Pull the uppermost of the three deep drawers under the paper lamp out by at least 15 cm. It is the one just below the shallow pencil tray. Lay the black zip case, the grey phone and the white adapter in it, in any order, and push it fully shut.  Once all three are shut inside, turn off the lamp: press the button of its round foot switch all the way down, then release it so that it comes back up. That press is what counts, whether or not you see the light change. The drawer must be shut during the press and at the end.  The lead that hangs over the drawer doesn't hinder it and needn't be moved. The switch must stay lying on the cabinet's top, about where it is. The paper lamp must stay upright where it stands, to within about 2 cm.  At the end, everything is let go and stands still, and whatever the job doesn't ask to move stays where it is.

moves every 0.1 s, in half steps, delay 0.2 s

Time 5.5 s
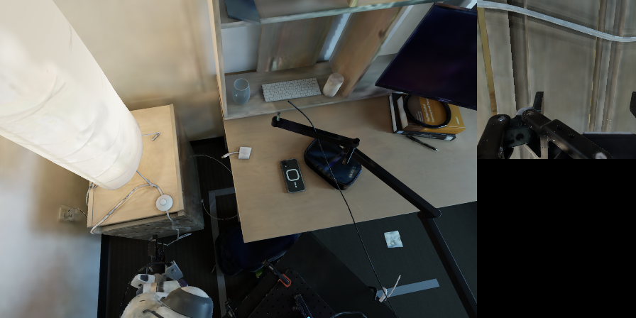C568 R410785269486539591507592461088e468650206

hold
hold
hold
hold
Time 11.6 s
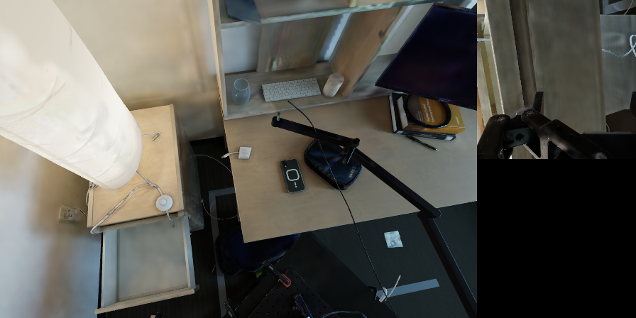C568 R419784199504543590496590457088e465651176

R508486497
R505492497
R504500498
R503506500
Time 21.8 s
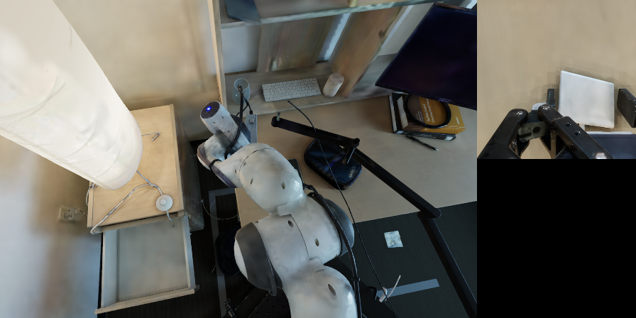C568 R512736352536593499496500400057e526614256

R503500497500500500460
R503500497500500500460
R503500497499500502460
R501500498
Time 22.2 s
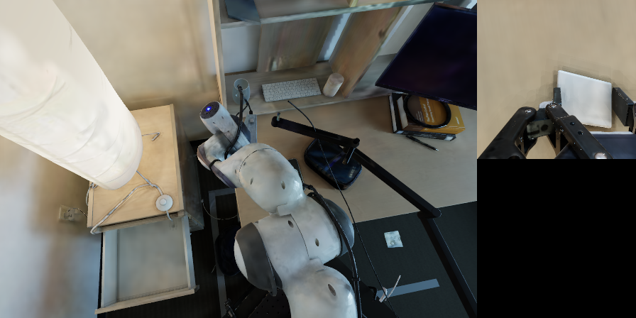C568 R512736352536593499497500400055e526614256

R501500498
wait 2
R500484500
R498470499
R496456486
R494446471500500500490
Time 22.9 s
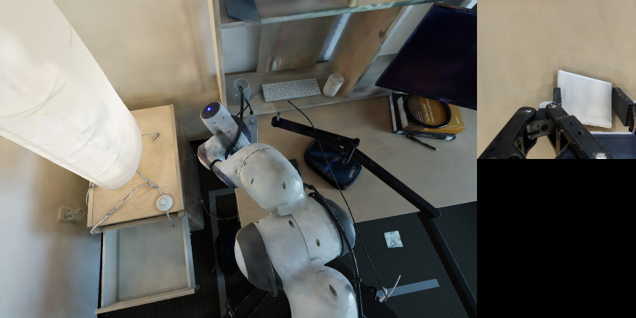C568 R512735352536593499496500400055e526612255

R481446428500504497490
R469450392501506496490
R444464359501506496490
R425474340
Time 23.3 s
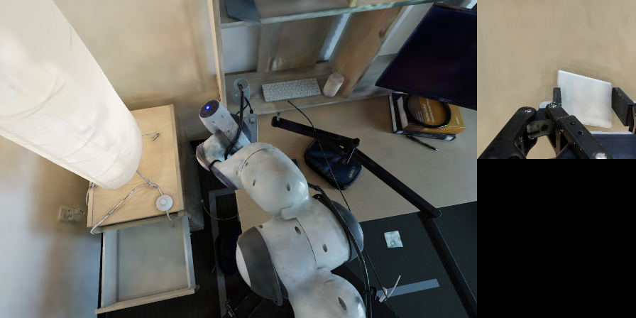C568 R510729346535594499495500400055e526605251

R405494338500500497490
R394508345500498500490
R392524356
R394534366502496501490
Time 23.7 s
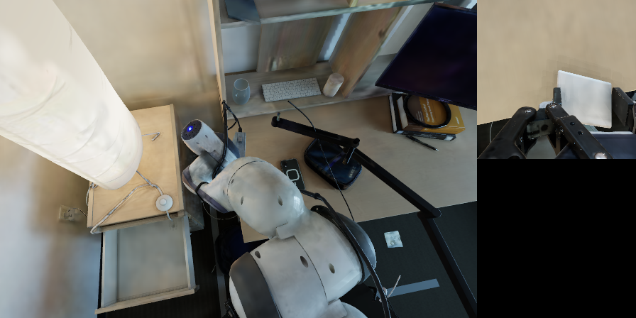C568 R496728322535594497494499400055e522595244

R397544371
R397552377
R398552380
R394550382505500497490
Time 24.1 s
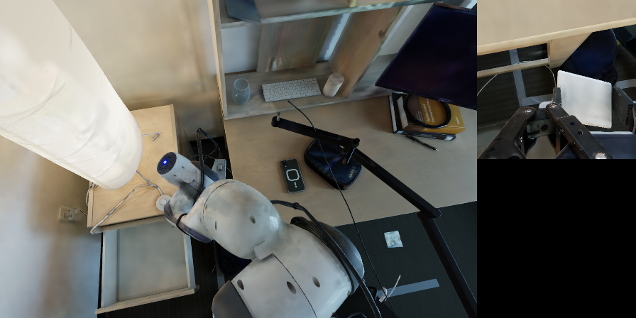C568 R477737297534594496496497400055e515593238

R387550383505500497490
R381550384
R377550386
R374548389
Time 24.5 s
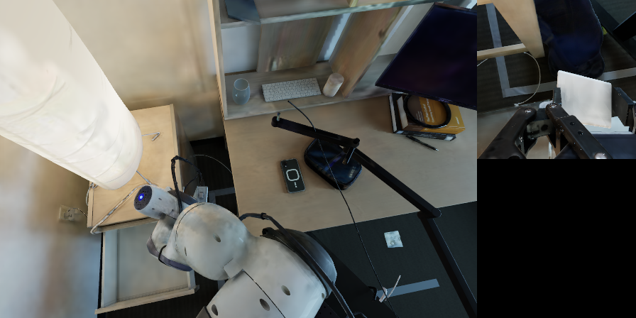C568 R463742278535594497497498400055e507594234

R376556393
R375564400
R387592413
R399618424e407608483
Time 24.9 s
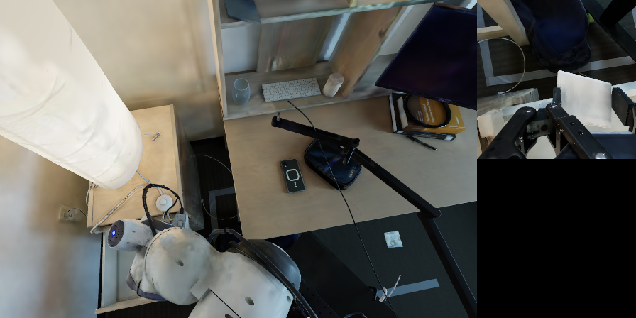C568 R446748257535594498498499400055e497599230

R419644443e410628488
R433664458
R449666477
R458664490
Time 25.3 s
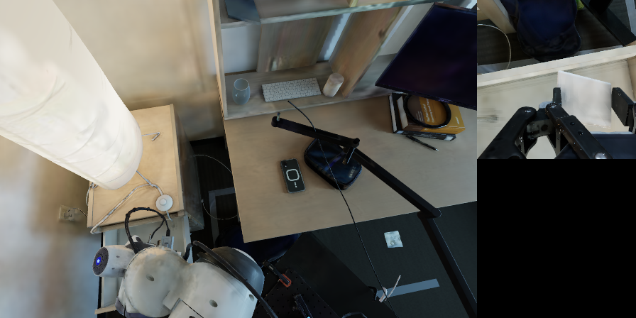C568 R435763242535594498498499400055e487610227

R466644505
R473624516
R475596523506500500490
R476576527507500501490
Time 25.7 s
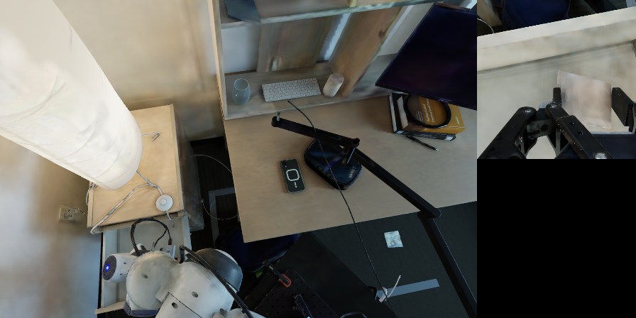C568 R433785238535594496496497400055e480627227

R478558526507500501490
R481546526507498498490
R485534524507498498490
R486526522507498498490
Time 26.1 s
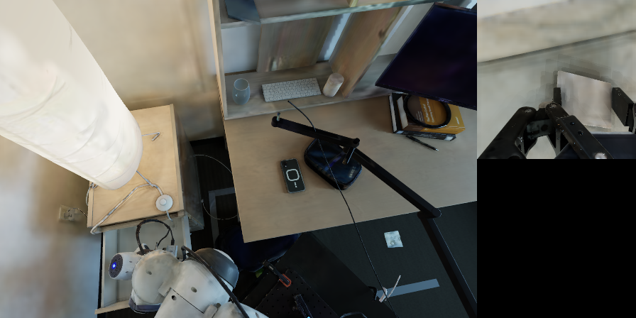C568 R432791238534594495495497400055e479634228

R489522522507496498490
R490518521508496497490
R490518521508496497490
R491518519508496497490
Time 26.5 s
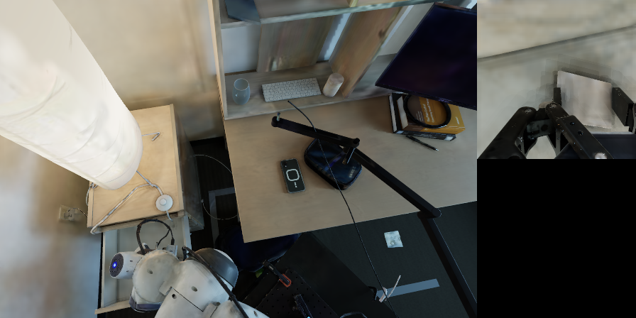C568 R431792238534594495495497400055e478636227

R493516518505498497490
R494512513
R496504510
R499500507
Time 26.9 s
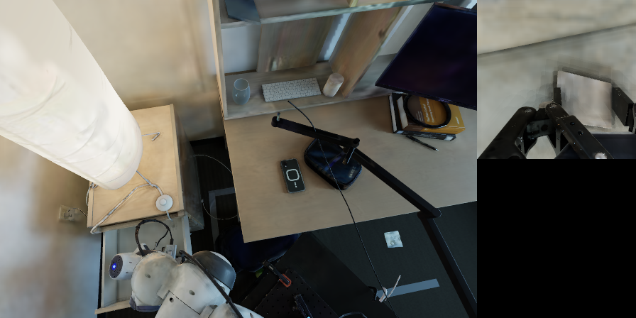C568 R430795240535594499497500400055e477638226

R500496503
R503496500
R503496497
R504498495
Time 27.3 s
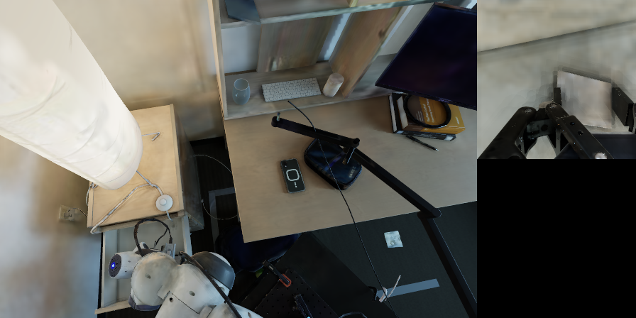C568 R430795241535594499497500400055e477639226

R504498495
R503498497
R503498497
R503498497
R503498497
R503482497500500500533
R503466497500500500533
R510422504499502502533
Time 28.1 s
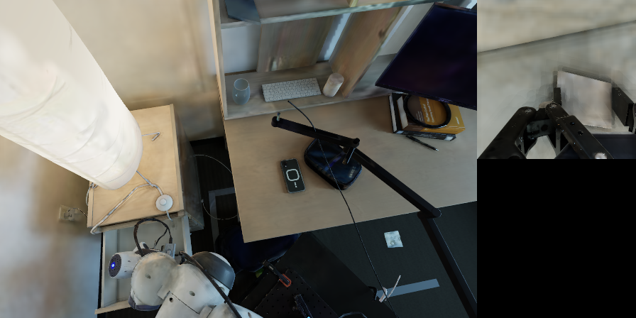C568 R430795241535594499497500400055e477638226

R518380513499502502525
R539340528499508504517
R558312543499512507508
R588308555501522511500
